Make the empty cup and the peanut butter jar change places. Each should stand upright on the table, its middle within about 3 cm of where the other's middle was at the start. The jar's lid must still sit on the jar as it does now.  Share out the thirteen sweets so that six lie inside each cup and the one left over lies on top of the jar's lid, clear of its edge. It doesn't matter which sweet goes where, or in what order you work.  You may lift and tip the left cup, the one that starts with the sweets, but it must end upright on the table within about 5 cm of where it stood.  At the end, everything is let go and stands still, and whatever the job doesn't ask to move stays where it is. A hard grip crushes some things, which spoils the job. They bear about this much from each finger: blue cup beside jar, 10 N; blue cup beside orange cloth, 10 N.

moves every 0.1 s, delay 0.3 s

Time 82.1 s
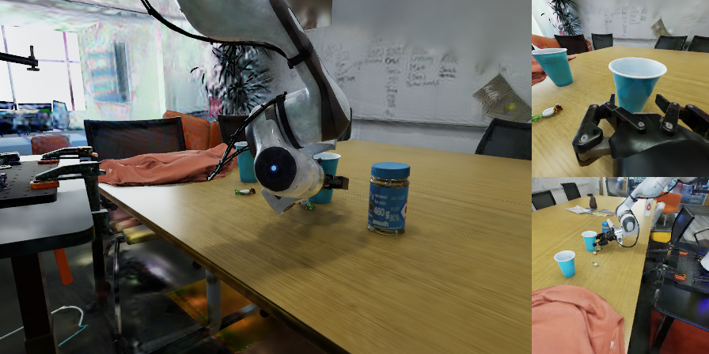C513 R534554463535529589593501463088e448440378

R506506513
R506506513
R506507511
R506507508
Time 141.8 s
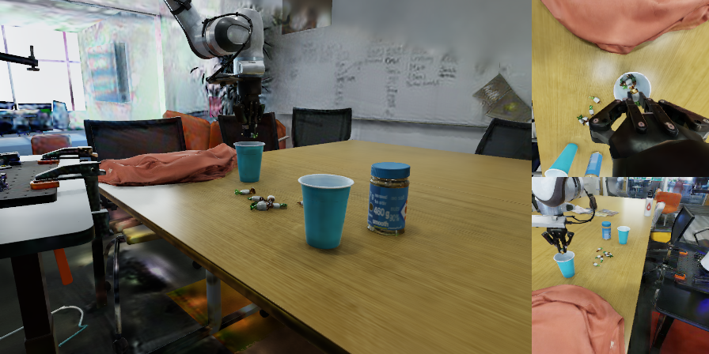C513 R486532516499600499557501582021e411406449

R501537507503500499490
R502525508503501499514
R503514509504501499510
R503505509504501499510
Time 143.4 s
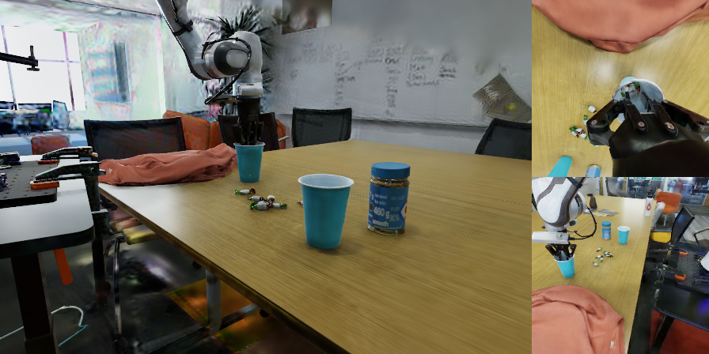C513 R486546517500600499557501582030e414414452

R504458489500501500500
R509448478500503501500
R513457462499504501506
R515469451498504502506
R514483446497504503500
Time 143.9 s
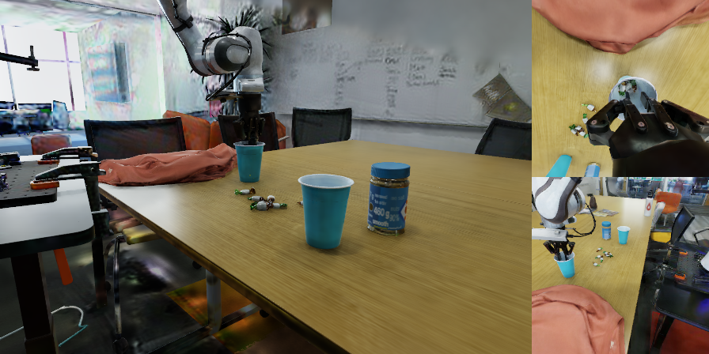C513 R488542518501600501558498581030e413412450

R507491457497502503500
R507494459498501503500
R509494460498501502500
R513494457499502501500
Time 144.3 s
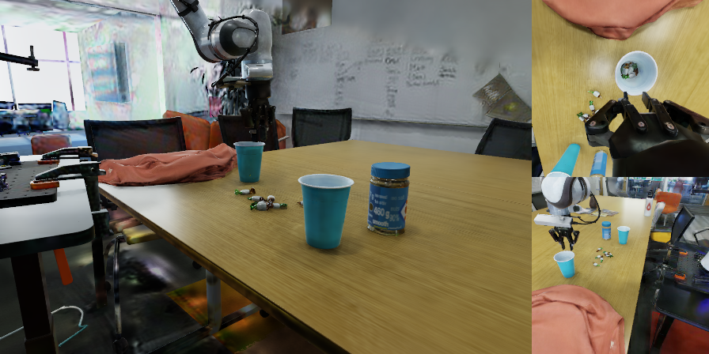C513 R495534507502600501563498578036e415405445

R510493465
R511493464499502501500
R513493463
R516494458500502500500
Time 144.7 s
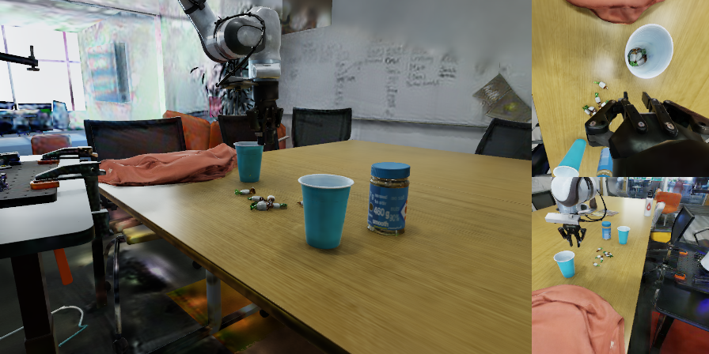C513 R500535497500600500565500576036e417404442

R512494466
R513495464500502500500
R513495463500502501500
R516495460500502501500
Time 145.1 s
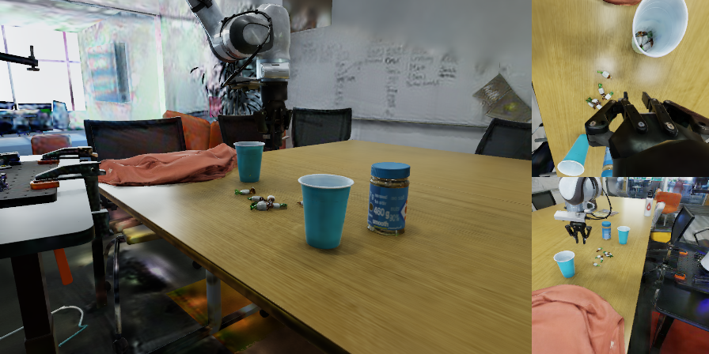C513 R506536485500600500568500573036e420403438

R512495468
R514496466500501500500
R515498465499502500500
R517499461499502500500
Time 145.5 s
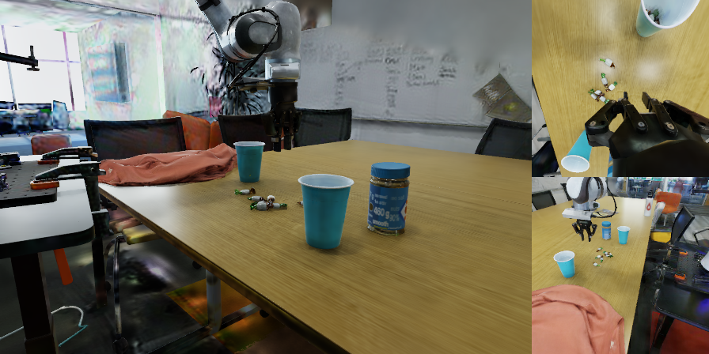C513 R512536475500600500571500571036e423403435

R513499469
R515501468500501500500
R515503469500501500500
R516505469500501500500
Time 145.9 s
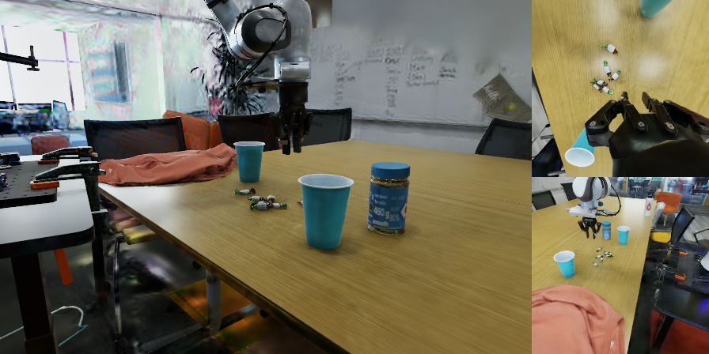C513 R517537465500600500573500568036e426403431

R516506472499501500500
R513505479
R512505485
R512504489499500499500
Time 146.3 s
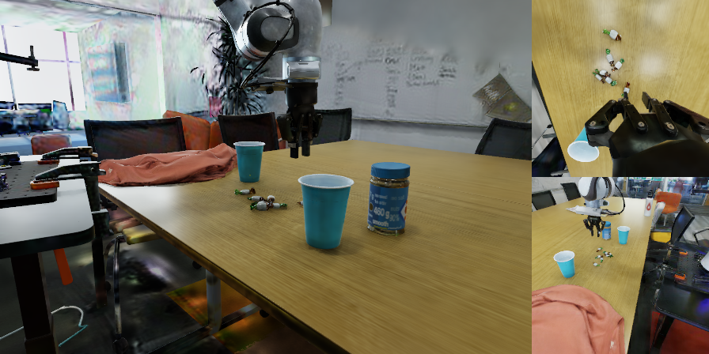C513 R520538455499600500575500566036e428404428

R512504491
R512504491
R511504491
R511504491
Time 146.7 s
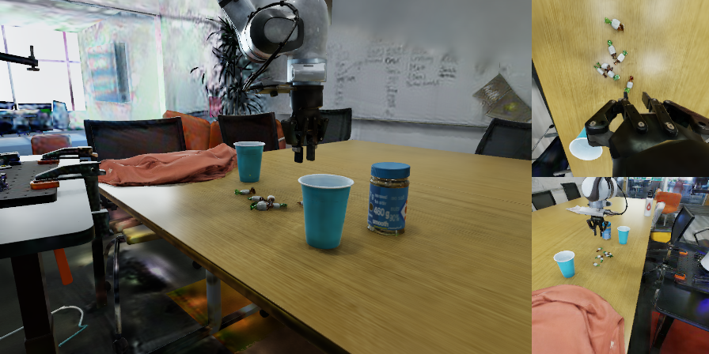C513 R522539452499600500576500565036e430405426

R511504491500499500500
R511504493
R510502495
R508501498
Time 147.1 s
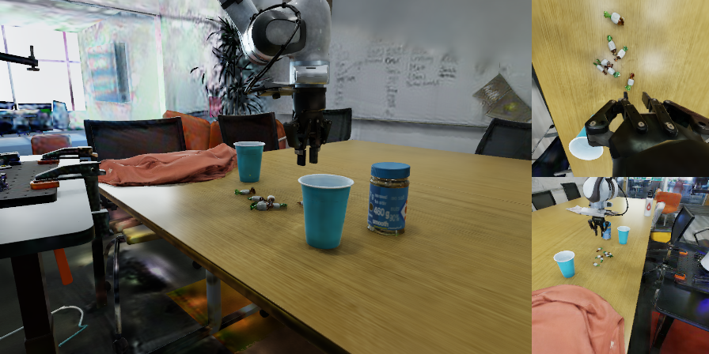C513 R523540449499600500577500564036e431406426

R506500500
R505500501
R505500501
R504500500
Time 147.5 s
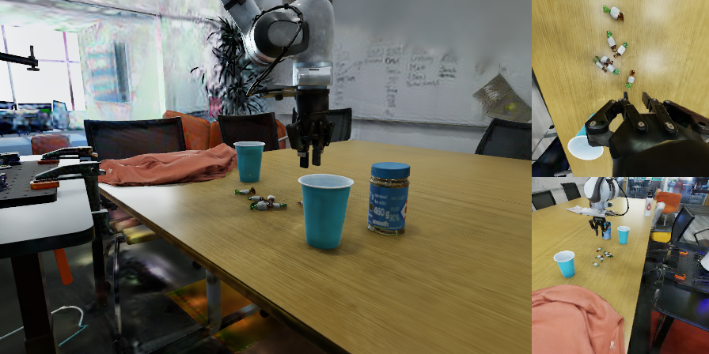C513 R525541447500600500577500563036e432407425

R502500499
R500500498
R499500498
R498499499
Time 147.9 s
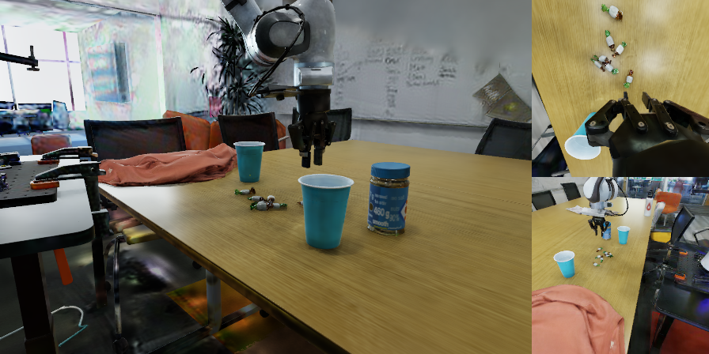C513 R526541448500600501576499565036e432407425

R498499499
hold
hold
hold
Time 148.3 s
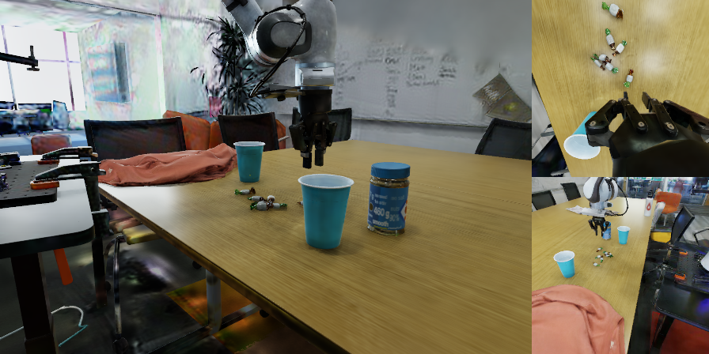C513 R526541447500600500576500565036e432408425

hold
R496509504499504500500
R493519508499507500500
R491533511499512500500
R491543512499515499500
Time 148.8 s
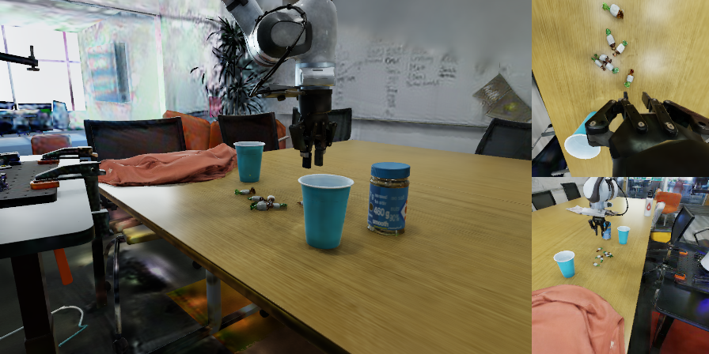C513 R526541447499600500576500565036e432408425

R497537509499513498500
R503540505499510497500
R507542503499508496500
R509537501500506496500
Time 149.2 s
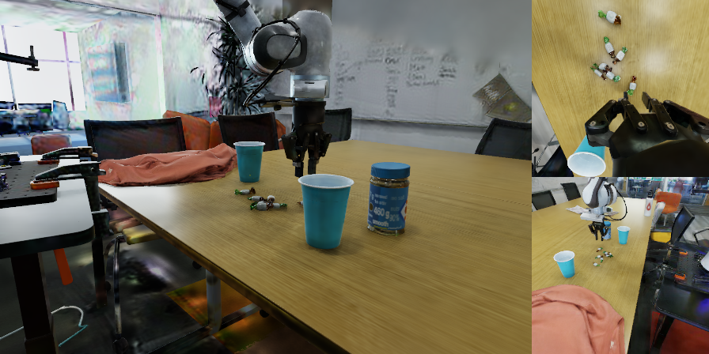C513 R521551451496600500583503556036e433413428

R508533502500505496500
R508525503501504497500
R508519504501503497500
R508512504501503497500
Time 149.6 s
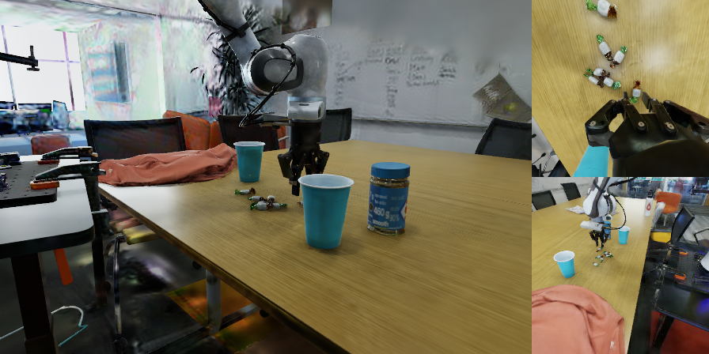C513 R521561450497600499585503553036e435420430

R507508504501503497500
R505506502501503497500
R505505502501503497500
R505504502501503497500
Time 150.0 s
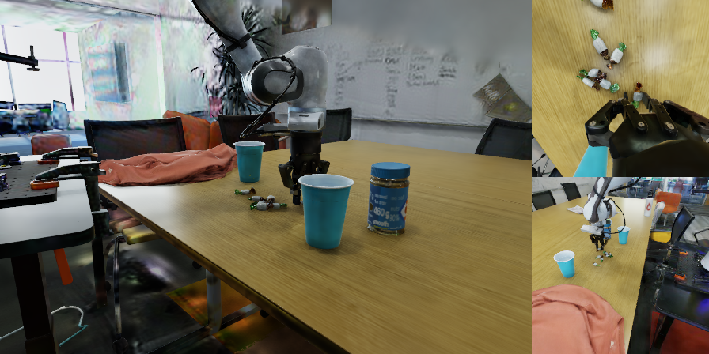C513 R521565451497600498585503552036e436423431

R505503502502503497500
R504503502501502498464
R502502502501501499464
R501501501501501500467
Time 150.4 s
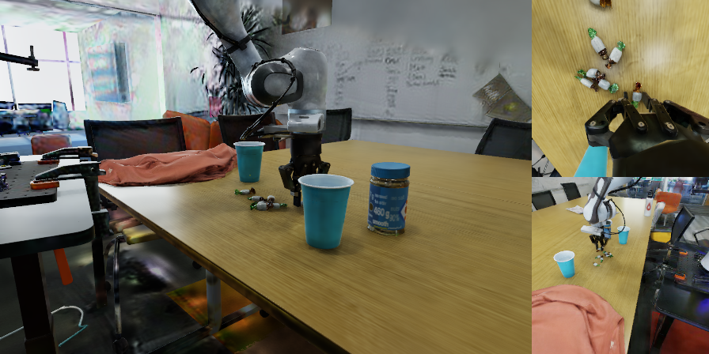C513 R522566451499600499586502551036e436424431

R501500500501500500477
R499497499500500500482
R499497500500500500482
R499497500500499500482
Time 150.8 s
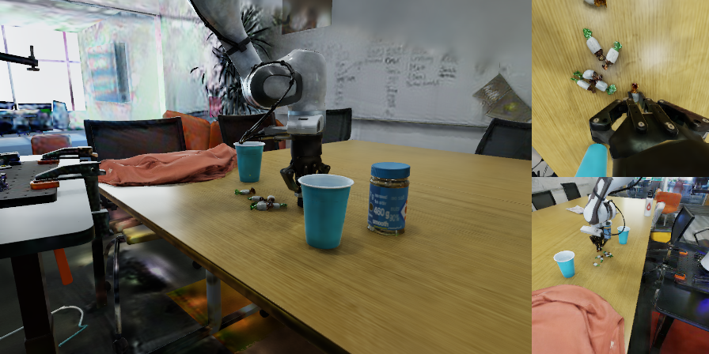C513 R523566451500600499587500550019e436424431

R498497500
R498497500
R498497500
R498497499
R498483499
R498469499
R498448487500497501490
R495433474499495502490
R490428455499493503490
R486430441498493504490
R482450451498494504490
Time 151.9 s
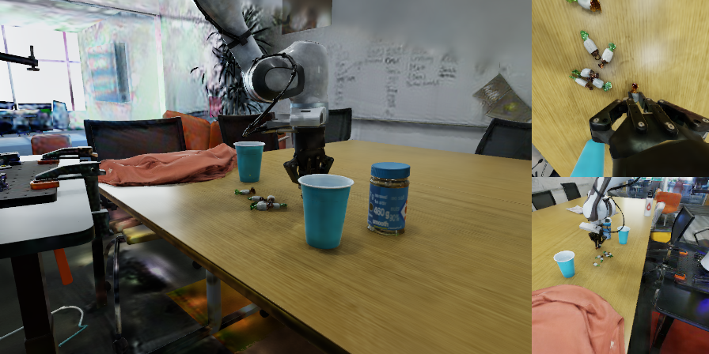C513 R526557451503600501586497551018e435419429

R480463454498495504490
R480472458498494504490
R481474456498494504490
R484478463499495504490
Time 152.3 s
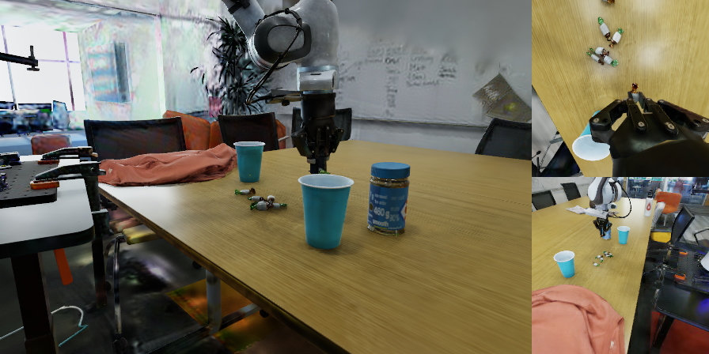C513 R528541438503600501584497554018e433406423

R485477460499495504490
R486477457499495504490
R486476453499494503490
R486480460499495503490
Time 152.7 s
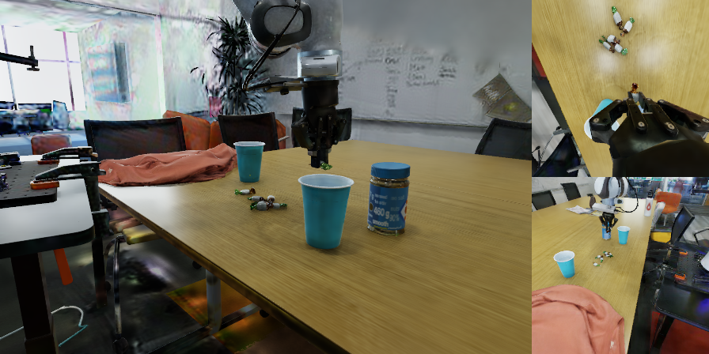C513 R527536427503600501582497557018e431401418

R486482459499495503490
R486485461498495504490
R486486462498495504490
R487488465499495503490
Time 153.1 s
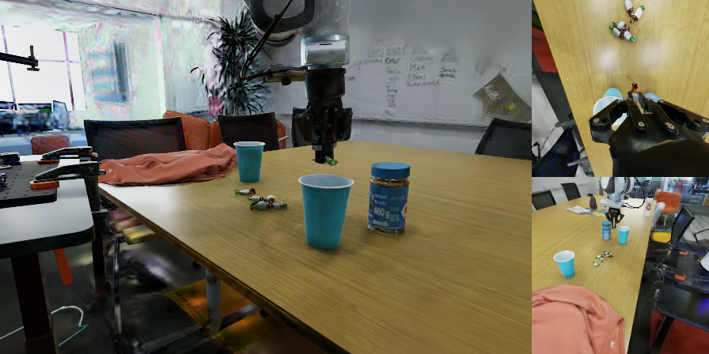C513 R528532415503600501581497559018e431397413

R487489471499496503490
R487493476499496503490
R487496481499496503490
R487498485499496503490
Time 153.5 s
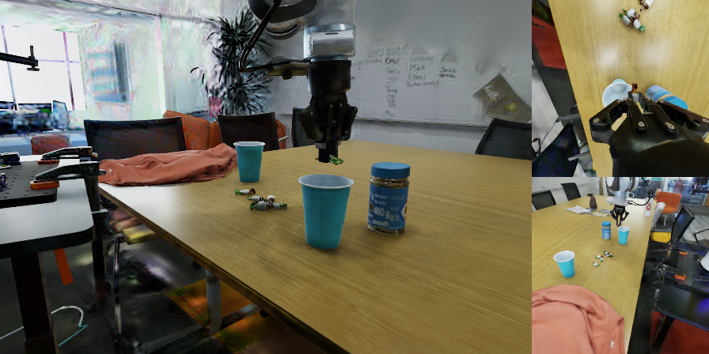C513 R528530405502600500579498561019e431395409

R488499486499497503490
R489499487499497503490
R490500487499497503490
R491501487499497502490
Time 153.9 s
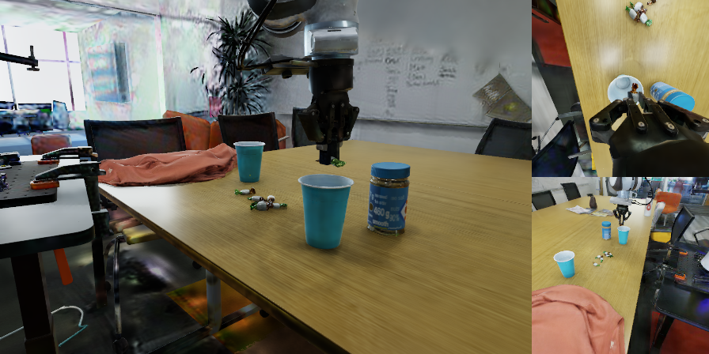C513 R527530401502600500578498562019e431395407

R491501489499497502490
R492501491499497502490
R493500494499498502490
R493499496
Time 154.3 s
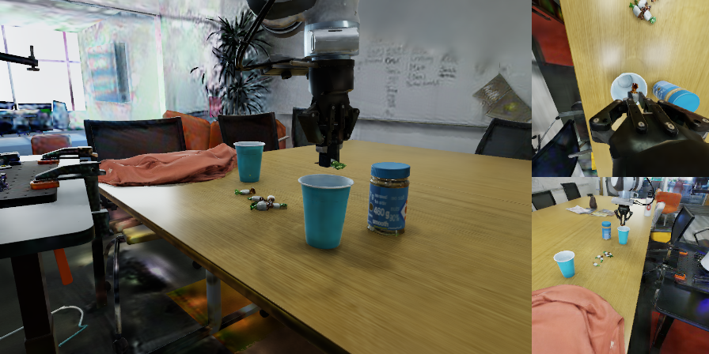C513 R526530399501600500578499563019e431395406

R493499496
R493499496
R494499496
R495499497
R496498498
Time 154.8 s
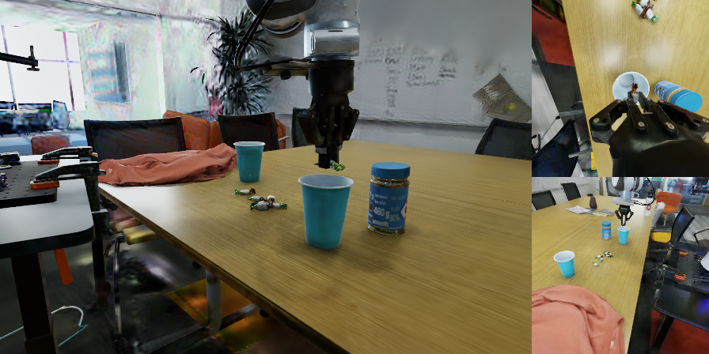C513 R526531398501600500577499563019e431395406

R497497499
R498497500
R498497500
R499497500
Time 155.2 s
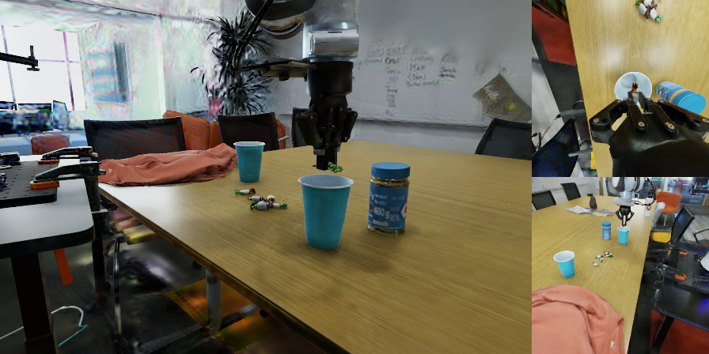C513 R525531397500600499577501564019e431395406

hold
hold
hold
hold
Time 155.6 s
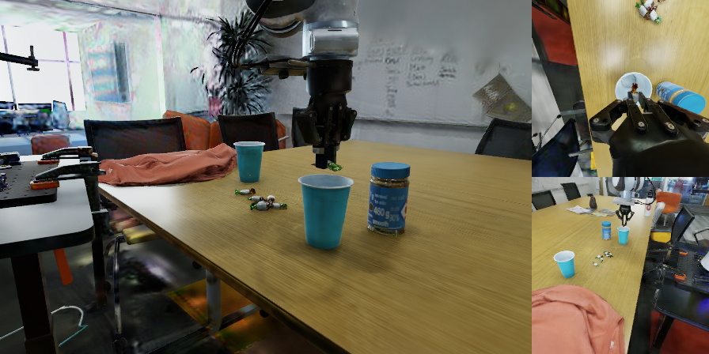C513 R525530397500600499577501564019e431394405

hold
R500510501
R500519502
R500530503
R503540504
R506544504
R509545503
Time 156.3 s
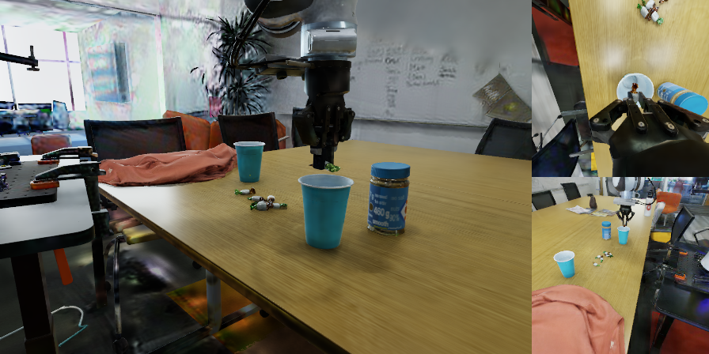C513 R523532397498600499577502564019e432395406

R512534502501500497514
R515523503502501497509
R517514504502501496509
R517509504502501496500
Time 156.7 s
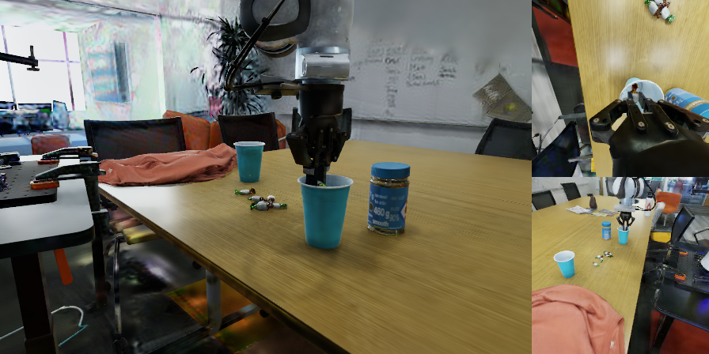C513 R520542397497600498576504565019e434399406

R516508505502501496500
R514509505502501497500
R511509504502501498500
R508508502
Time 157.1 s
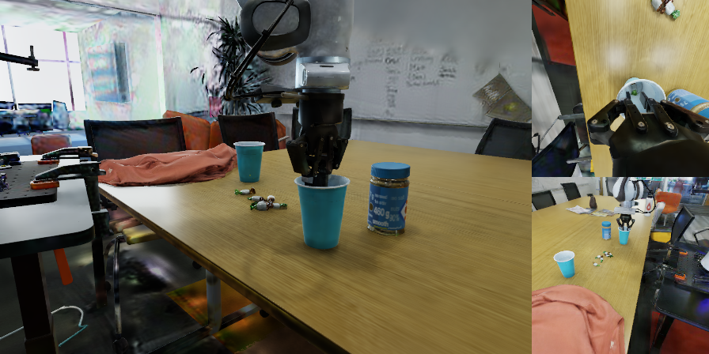C513 R521543397498600498576503565027e435401406

R505505500
R503502500
hold
R499498501
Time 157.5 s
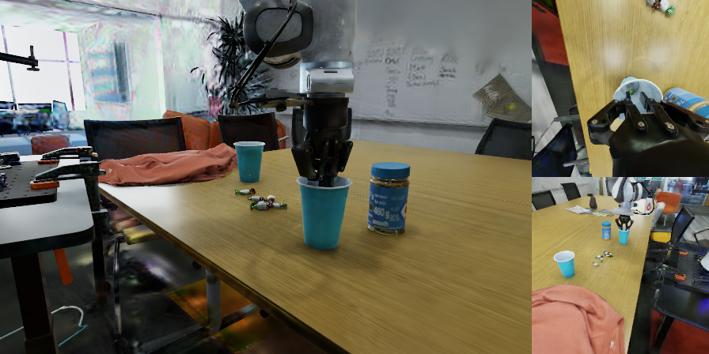C513 R524546398499600500576501565027e437403406

R498498501
R497498500
R497484500
R497471500
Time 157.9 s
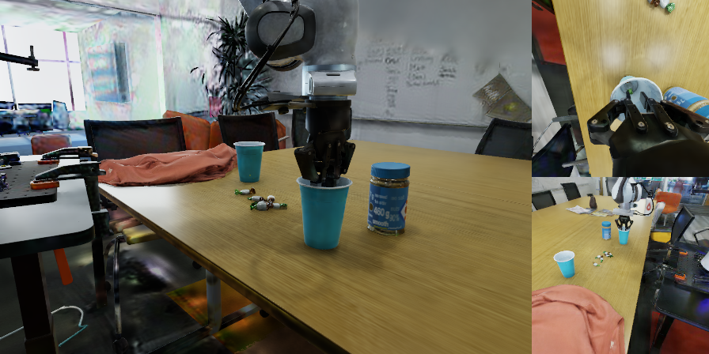C513 R525546398500600500576500565027e437403406

R492457510500499500500
R485448520500498501500
R473458531499497502509
R465471538498496503509
R460484540497497503507
R464492526497498504500
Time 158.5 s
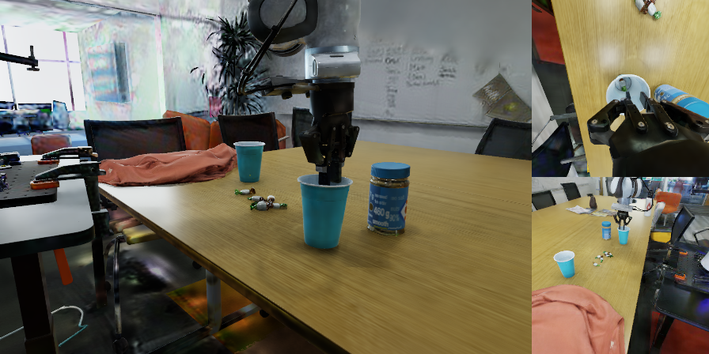C513 R527536403503600502575497566030e434399407

R467496525496499503500
R469496525496499502500
R469496530496498501500
R474495524497499500500
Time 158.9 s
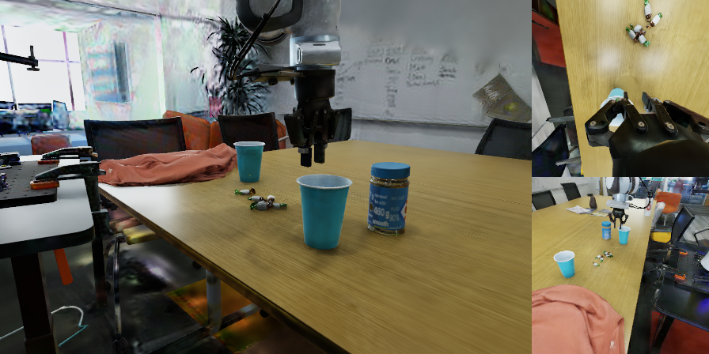C513 R520533416500600503572498569037e429394411

R474496527497499500500
R473497528497499500500
R472497533497498500500
R476497525
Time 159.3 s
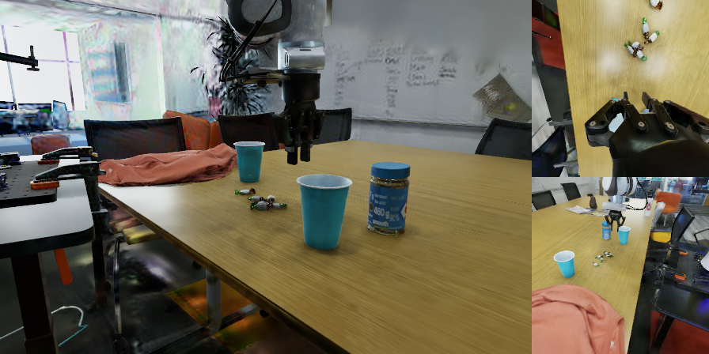C513 R515534425499600502570499571037e427393415

R475497527
R474498528498499499500
R472499532498498499500
R476498524497499499500
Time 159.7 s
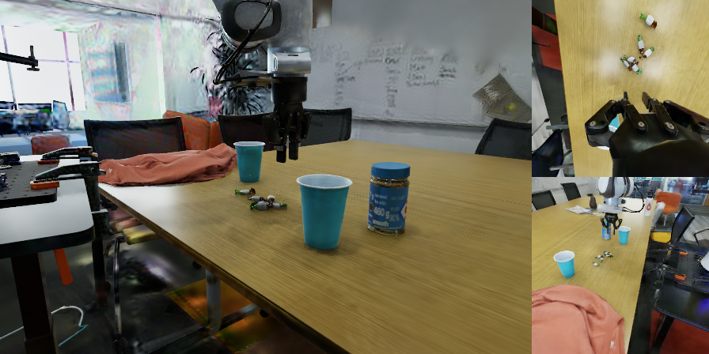C513 R509535436499600502568499573037e424392419

R476499525497499499500
R478499524497499499500
R478500524497499499500
R480501521
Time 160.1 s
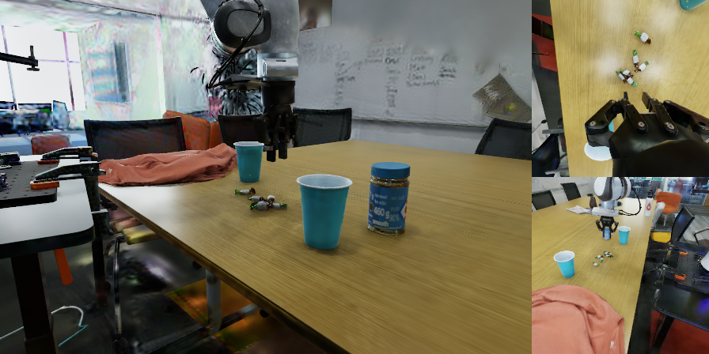C513 R505537446499600502567499575037e423392422

R483501514497499499500
R486503509
R489504506
R490505504
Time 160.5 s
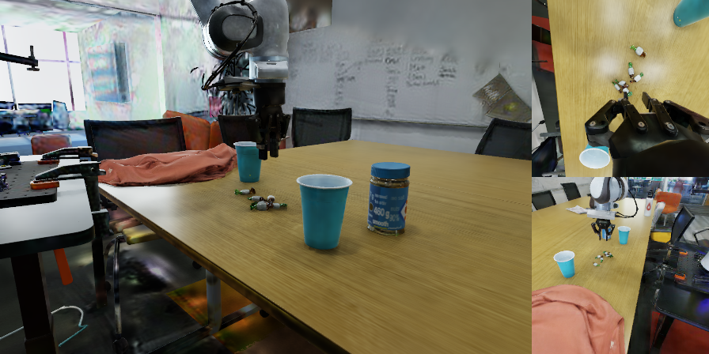C513 R499537456499600502565499576037e421392426

R491506504
R491506504
R492506504497500499500
R492506504
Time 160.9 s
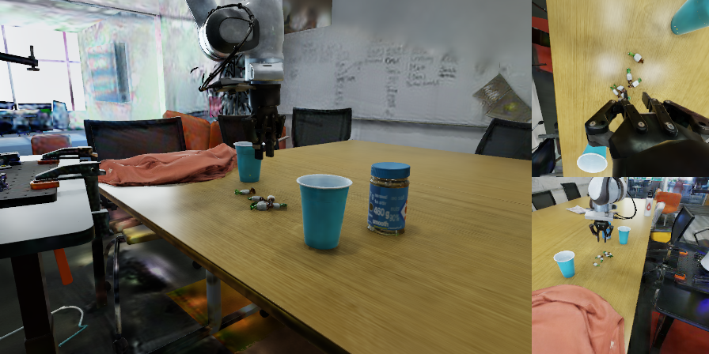C513 R497538459499600502564499577037e420392427

R493505502
R495504500497500499500
R496503498497500499500
R497502497497501499500
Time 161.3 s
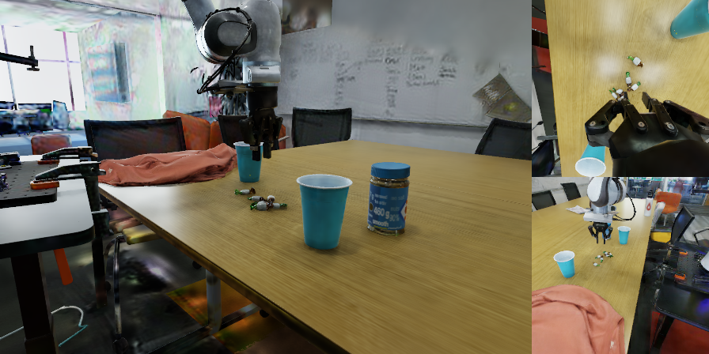C513 R496539461499600502564499577037e420393428

R498502497497501499500
R498502497497501499500
R498502497
R498501497
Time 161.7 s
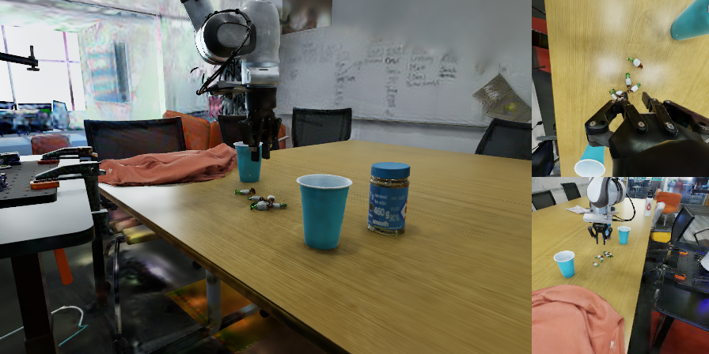C513 R496540461499600502564499577037e420393428

R499500497
R499500497
R500499497
hold
